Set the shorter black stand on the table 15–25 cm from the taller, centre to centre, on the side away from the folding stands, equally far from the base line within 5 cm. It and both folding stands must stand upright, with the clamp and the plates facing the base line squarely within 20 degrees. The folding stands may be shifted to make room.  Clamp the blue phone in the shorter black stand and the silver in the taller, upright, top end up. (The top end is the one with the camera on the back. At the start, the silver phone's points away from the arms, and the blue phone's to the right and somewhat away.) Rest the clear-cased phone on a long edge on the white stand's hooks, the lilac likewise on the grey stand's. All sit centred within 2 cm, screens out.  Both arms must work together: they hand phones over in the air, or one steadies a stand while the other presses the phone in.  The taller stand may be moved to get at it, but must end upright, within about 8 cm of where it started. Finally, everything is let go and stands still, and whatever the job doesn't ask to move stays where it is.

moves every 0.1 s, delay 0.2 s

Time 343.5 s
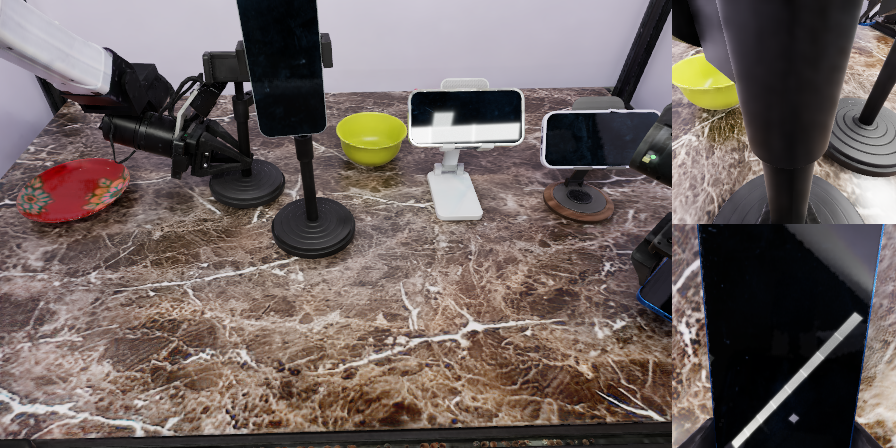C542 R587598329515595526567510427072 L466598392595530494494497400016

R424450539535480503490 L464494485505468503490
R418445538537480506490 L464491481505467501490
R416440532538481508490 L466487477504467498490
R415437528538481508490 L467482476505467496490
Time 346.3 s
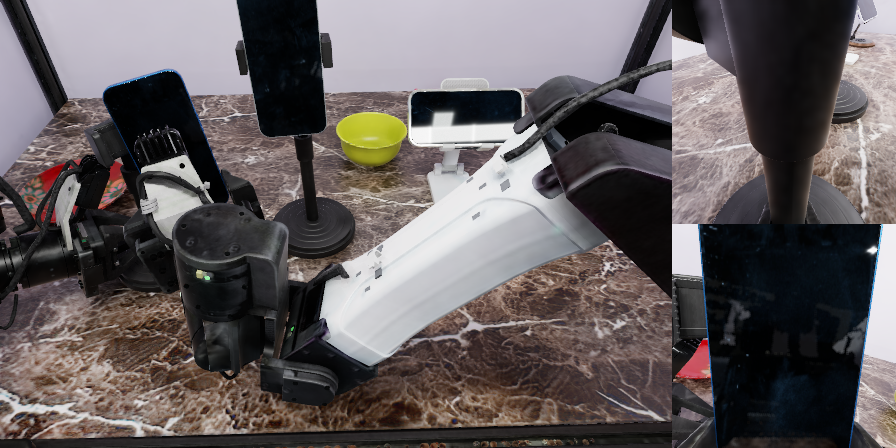C542 R459572346462494592592487537072 L444599357579522557558501419016

R500487503501499504490 L496505509
R499492500 L496504507
R497493498 L496505506
R497494497 L496505505
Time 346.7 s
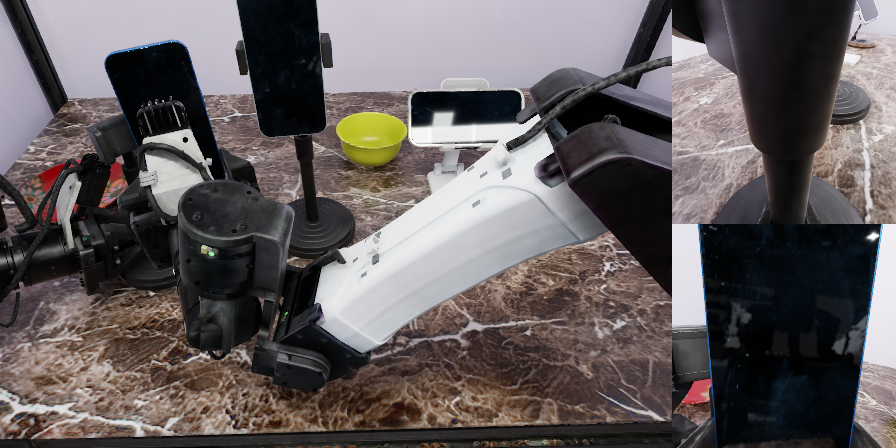C542 R460567348464490593593493535072 L444599358579522557558501419016

R498494497 L496505505
R499494498 L497504504
R499494498 L497504503
R500495498 L497504502
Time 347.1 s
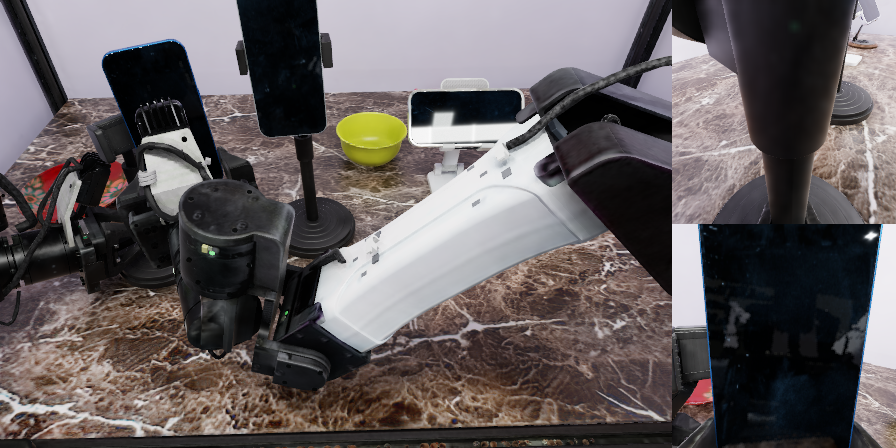C542 R459567348463490592593493536072 L443599359579522557558501419015

R500495499 L498504502
R500496499 L498504502
R500498499 L498504502
L497504502
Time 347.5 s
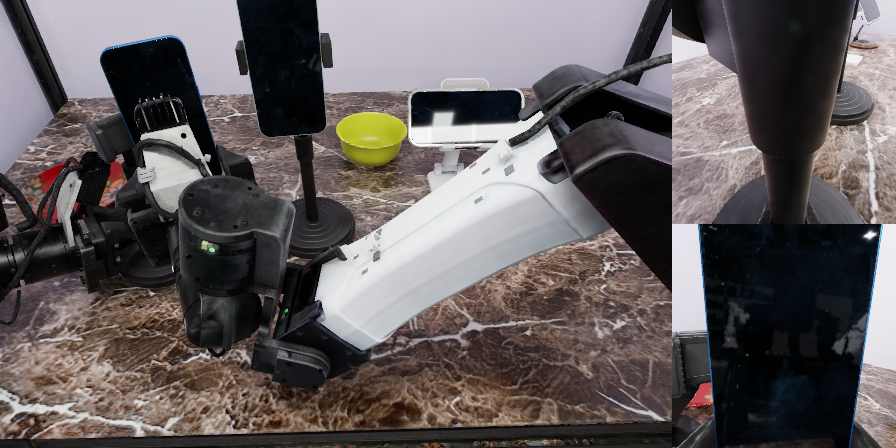C542 R459566348463489592593493537072 L443599359579522557558501419015

R500503500 L497504502
R500503500 L498504502
R500503500 L497504502
R500503500 L497504502
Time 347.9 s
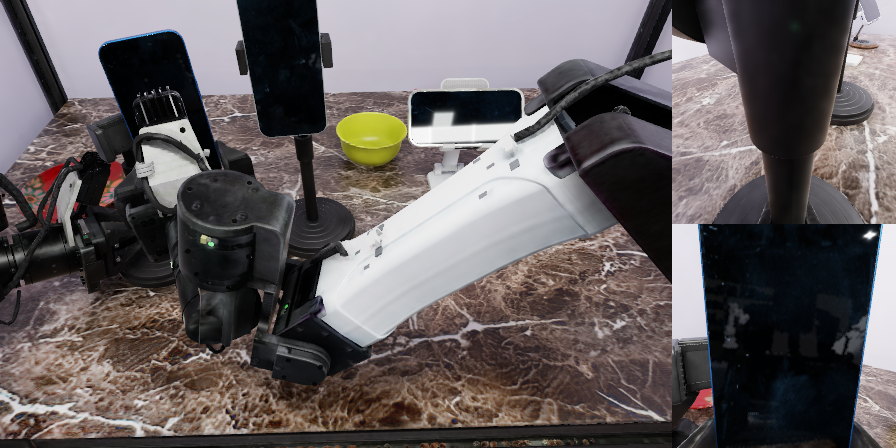C542 R459565348463490592593493537072 L443599359579522557558501419015

R500502500 L498504502
R500502500 L498505502
R500502500 L498504502
R500502500 L497504502
R497508500500502500490 L497504502
R493513501499503501490 L498504502
R489516503499504501490 L498504502
R486527505498505499490 L498505502
R486538505498504494490 L498504502
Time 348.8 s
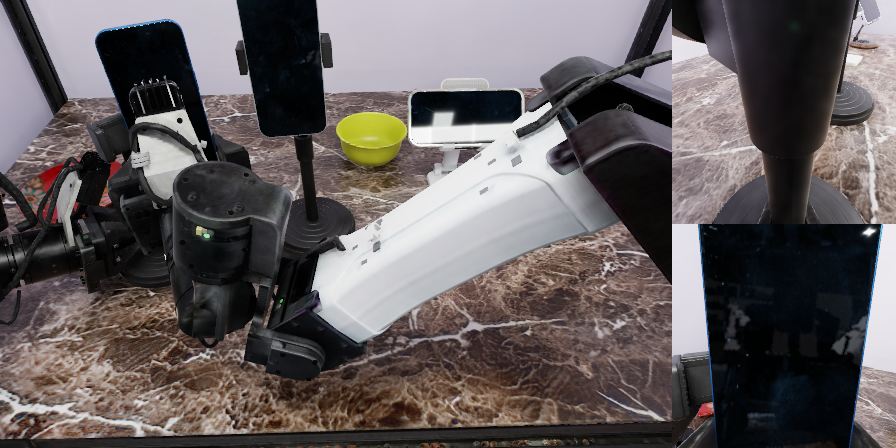C542 R458561348464488592593497536072 L443599359579522557558501419015

R487541506498503492490 L497504502
R492537504498502491490 L497504502
R496530503499502493490 L498504502
R494527498499501494490 L498505501
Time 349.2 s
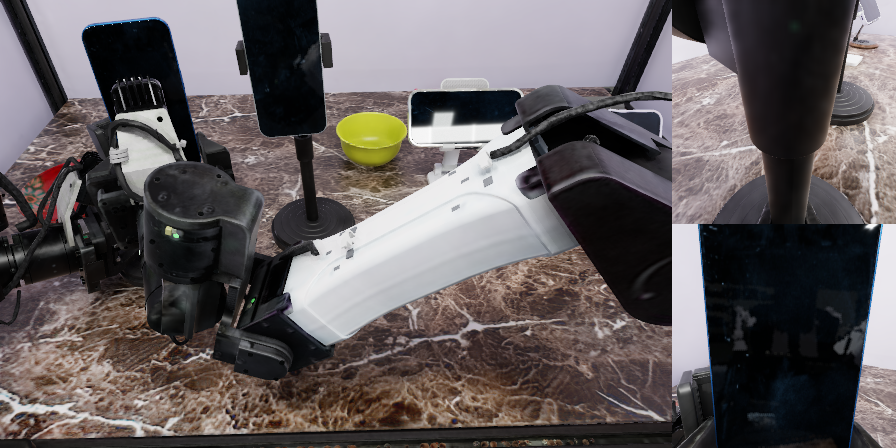C542 R454563349466487593594500534072 L443599359579522557558501419015

R492526495499500494490 L498504501
R489526493499500494490 L498504501
R487527490499499494490 L498504501
R484527487500498494490 L499504501
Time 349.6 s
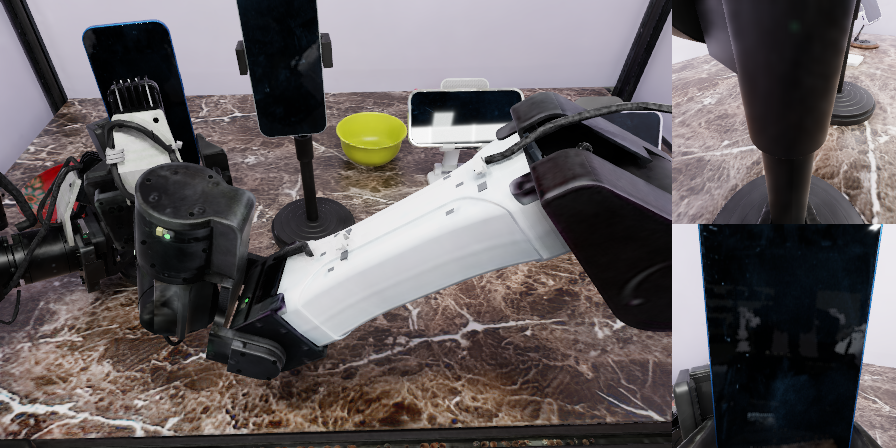C542 R454563350468488594595500532072 L443599359579522557559501419015

R482527484500497493490 L499504500
R480527481500495493490 L500504499
R477527478500494492490 L500505498
R475526475501493492490 L501505498
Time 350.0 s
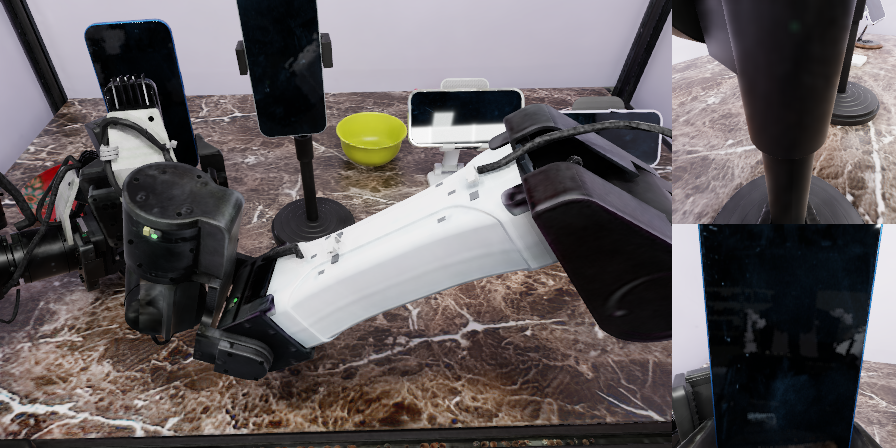C542 R453563350473489595596502528072 L442599360578522558560501420015

R474526473501492492490 L501505498
R475526474501491491490 L502504498
R477526475502490491490 L502505497
R478526476502490491490 L501505498
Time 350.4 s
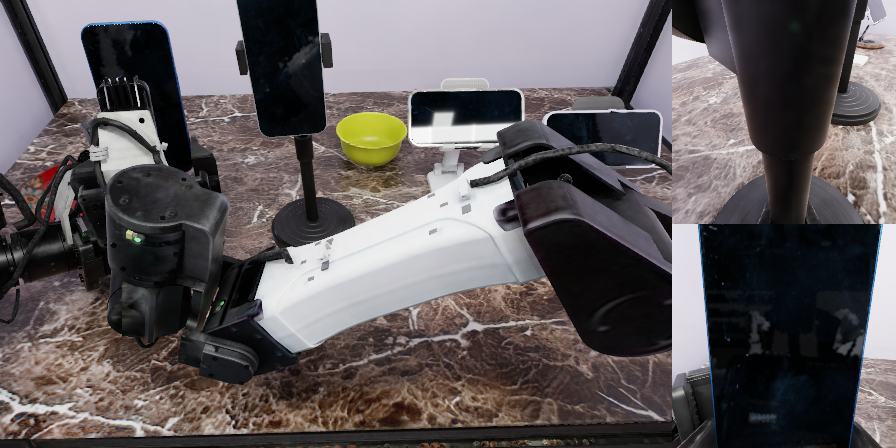C542 R452563350475489596597504525072 L442599360578522559560501420015

R478526476502490491490 L501505498
R478526476502490491490 L502505498
R478526476502490491490 L502505498
R480525477502490491490 L502505498
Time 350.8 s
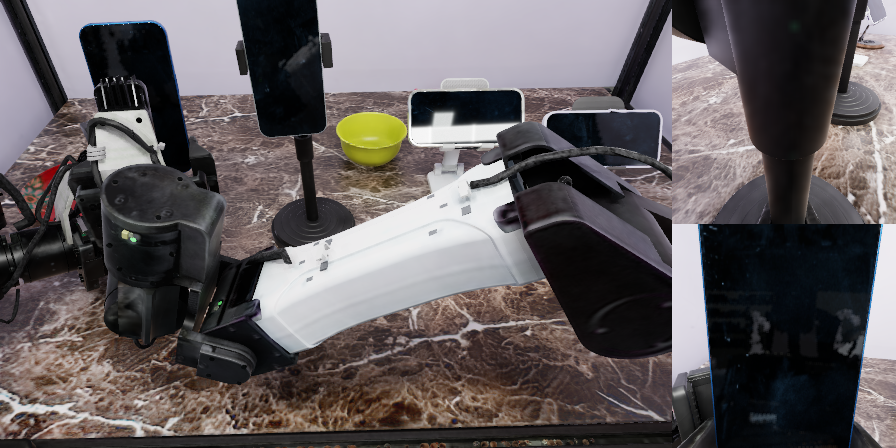C542 R452563349475489596597503525072 L442599360578522559560501420015

R483521483502491492490 L502505497
R494512497501496495490 L502505497
R508502517499505499490 L502505497
R517495529499509502490 L502505497
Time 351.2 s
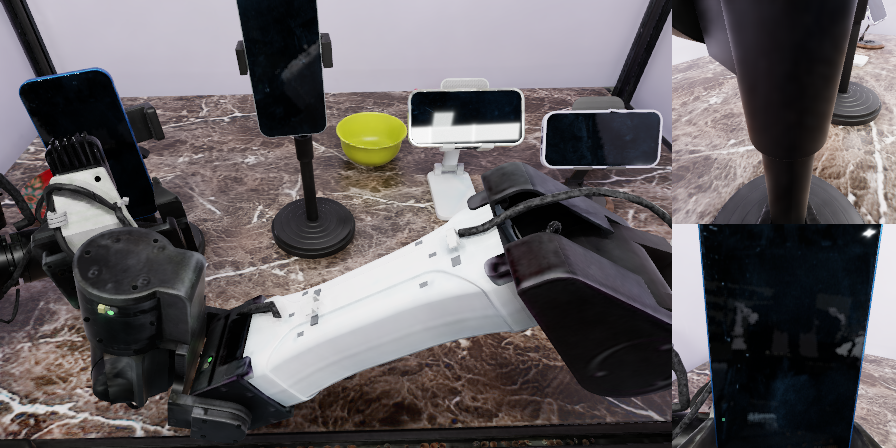C542 R443570336459490591591494540072 L442599360578522559560501420015

R518494528498510503490 L502505497
R515494518498508503490 L502505497
R510494504499505503490 L502505497
R503493493499502503490 L502505497
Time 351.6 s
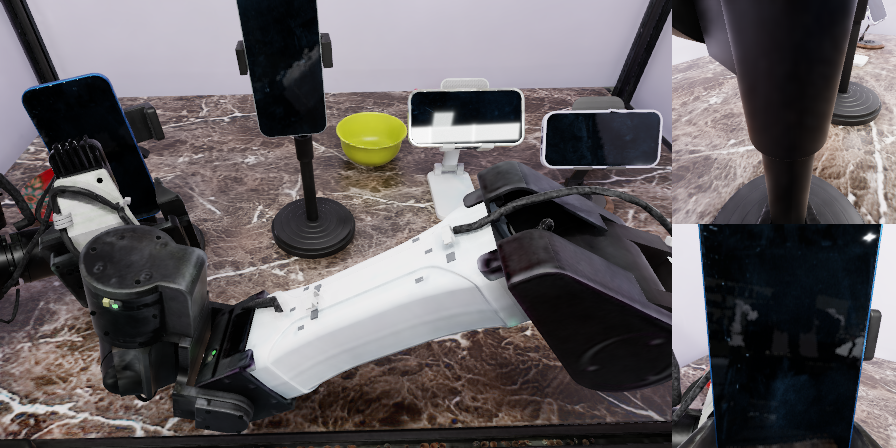C542 R445572342462491592592492537072 L442599360578522559560501420015

R502493494499501503490 L502505496
R501493494 L502504496
R499493494 L502504497
R498492495500498503490 L502504496
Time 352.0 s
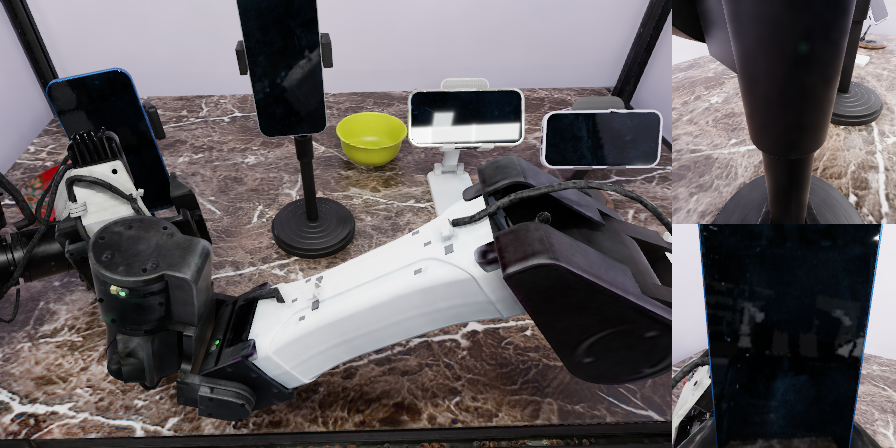C542 R447572344467491594594493533072 L442599360578522559560501420015

R498490496501498503490 L502504496
R498490498501498503490 L502505496
R499491500 L502505496
R499494501 L502504496
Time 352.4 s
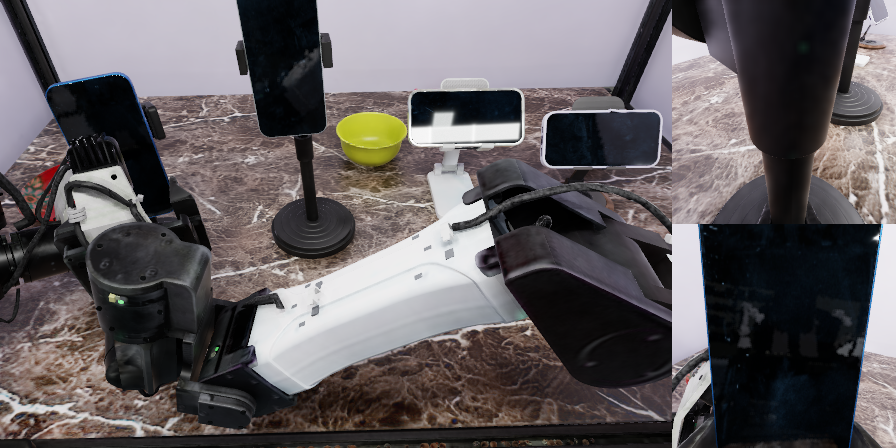C542 R447572343466491594594494533072 L442599360578522559560501420015

R498498500 L502504497
R498502500 L502504496
R498504501 L502504496
R499504501 L502504496
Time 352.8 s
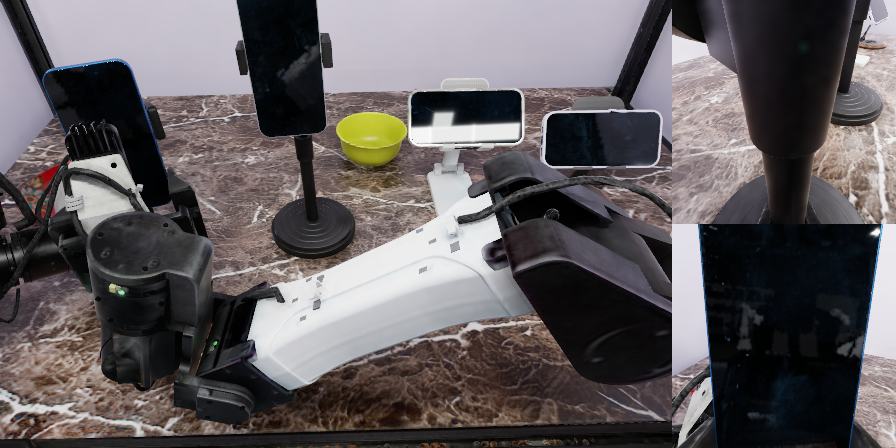C542 R447569343466490594594496534072 L442599360578522559560501420015

R499504501 L502504496
R500504501 L502504496
R500504501 L502504496
R500504501 L502504496
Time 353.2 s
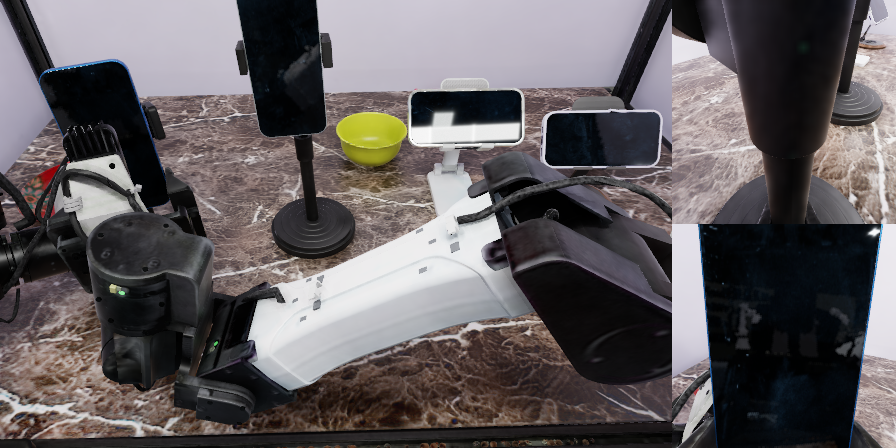C542 R446569342465490593594496535072 L442599360578522559560501420015

R500504500 L502504496
R500504500 L502504497
R503505492 L501500498499500501518
R506505485 L500496500500500500518
R515502487 L500496500500500500517
R523491489500500500490 L503488499504503498500
R530475504500500503490 L506484498506509498500
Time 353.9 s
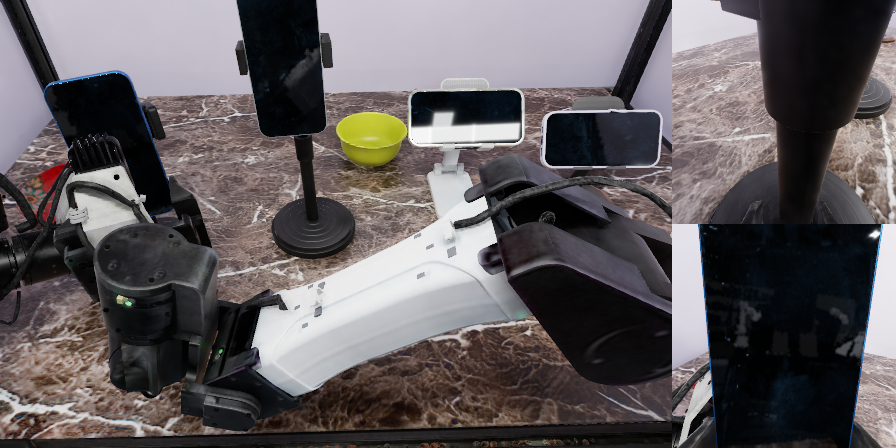C542 R447573342464491593593493535072 L441602360575526561563498423032

R534462518501500507490 L507484497506515498500
R528459523501499509490 L508484496506520498500
R524467526501499508490 L509484493505524498500
R515481520501500506490 L510485490505525497500
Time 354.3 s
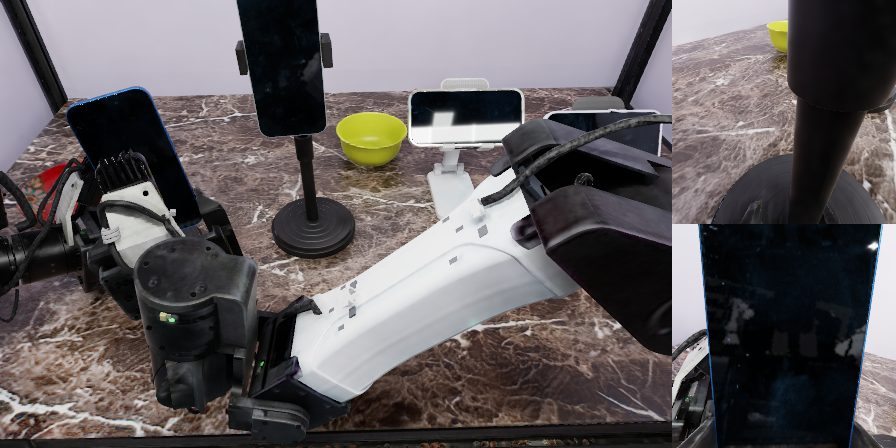C542 R455572340461493592592487538072 L440602362576527559562498421032

R507492511500500505490 L511485487504525497500
R501496503500499504490 L512485485504524496500
R500497501500499503490 L512485484504523495500
R500498500499500503490 L511484484504521494500
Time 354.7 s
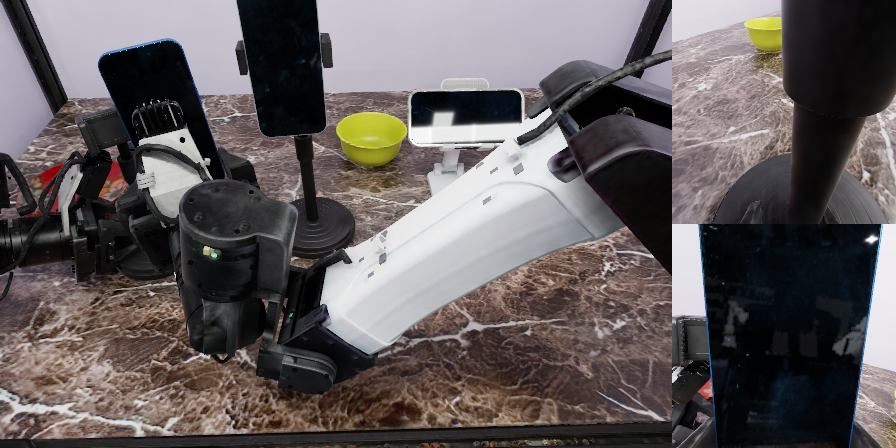C542 R460566346462491592592490537072 L439603363584529547549499413032

R501498499499500503490 L510484483503520494500
R501498500499500503490 L509485484503519494500
R502498501 L509485484502517494500
R501498501 L509485485502516493500
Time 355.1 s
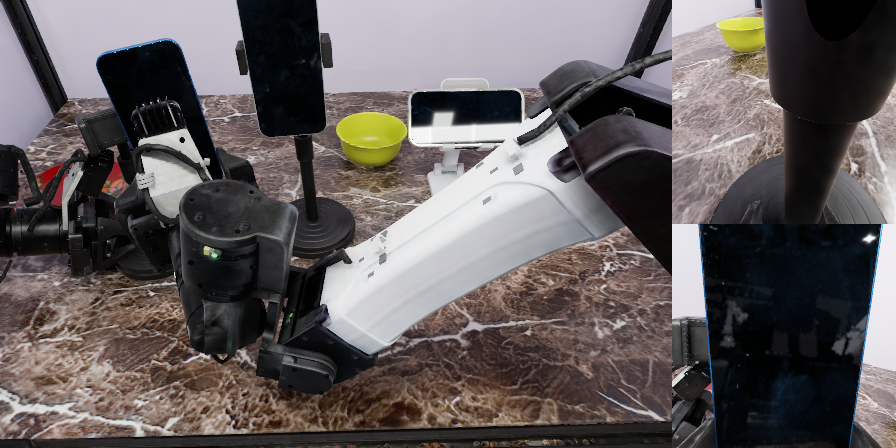C542 R459566346461490592592491538072 L440603363589530534536500407032

R501497500 L509485484502515492500
R501497500 L508484486502512491500
R501497500 L508484486501509490500
R501497500 L508483488501506490500
